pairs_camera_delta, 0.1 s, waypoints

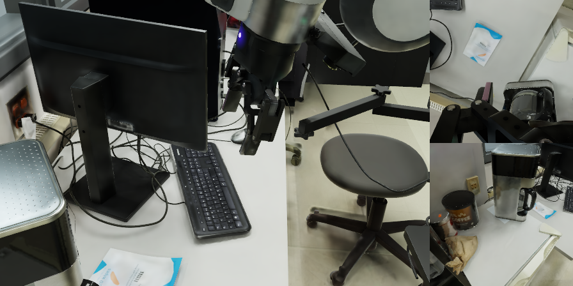R 32 -16 636, -22 74 64, 23 68 -70, 87. Camera 711, 0 -85 -53

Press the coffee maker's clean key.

position x=-90 y=+37 z=+35 rotation rx=+1.4 ry=-10.2 rz=-0.6
